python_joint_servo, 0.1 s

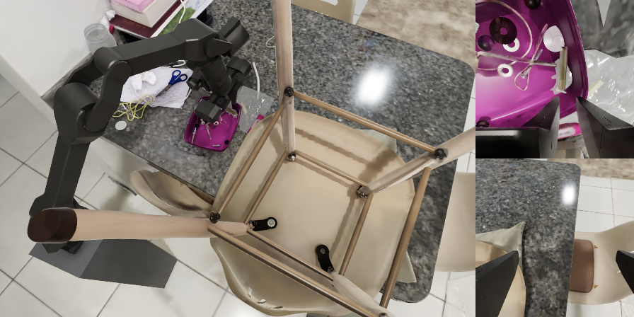R joints 1 69 74 -46 0 0, 348 -391 277, 76 2 -65, 2 -100 0, 86. L joints -23 133 116 -59 7 -101, 460 179 51, 17 -21 -96, 96 -20 21, 15. Camera 21 -10 648, 43 17 -89, 36 -93 0
right.servo_j([0.022, 1.212, 1.296, -0.796, 0.001, -0.001])
right.gripper.move(0.086)
left.servo_j([-0.403, 2.324, 2.024, -1.029, 0.126, -1.763])
left.gripper.move(0.015)

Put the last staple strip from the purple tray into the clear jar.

left.servo_j([-0.399, 2.330, 2.012, -1.011, 0.131, -1.761])
